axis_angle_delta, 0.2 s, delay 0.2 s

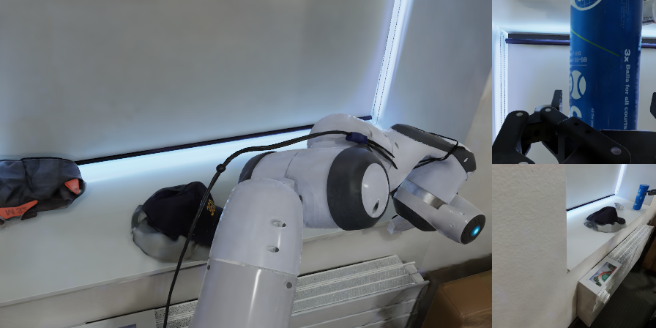R 686 -434 153, 93 25 -28, -26 97 0, 88. Camera -199 -16 913, 77 -7 -63, -10 -99 -1

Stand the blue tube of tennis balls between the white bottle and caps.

position: 1.6 0.2 -0.4; rotation: -0.34 0.02 -0.94 0.2
